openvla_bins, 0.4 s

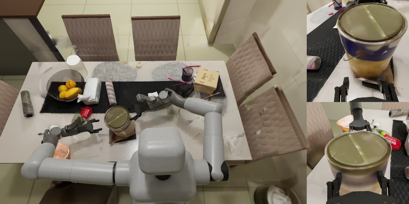R -154 78 1126, -89 43 13, -33 -82 46, 72. L -365 155 1149, 83 -14 54, 42 80 -44, 60. Camera 1220, 0 -48 -88

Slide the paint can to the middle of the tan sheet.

129 131 126 129 132 133 253 128 128 128 128 128 128 211
